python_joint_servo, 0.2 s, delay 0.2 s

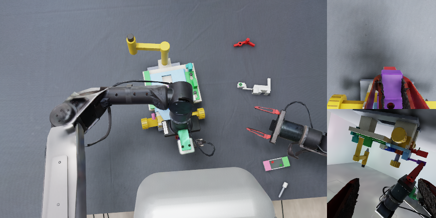R joints -4 102 -62 119 -24 4, 345 -266 145, 47 86 -20, -87 40 -30, 63. L joints -28 175 -80 0 88 80, 320 -24 126, -26 -3 -97, -8 100 -1, 22. Camera 169 47 1035, 26 -3 -97, -10 -99 0
right.servo_j([-0.070, 1.782, -1.089, 2.083, -0.427, 0.075])
right.gripper.move(0.063)
left.servo_j([-0.492, 3.046, -1.395, -0.007, 1.532, 1.394])
left.gripper.move(0.022)

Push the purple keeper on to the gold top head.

left.servo_j([-0.499, 3.045, -1.406, 0.001, 1.527, 1.402])
left.gripper.move(0.018)
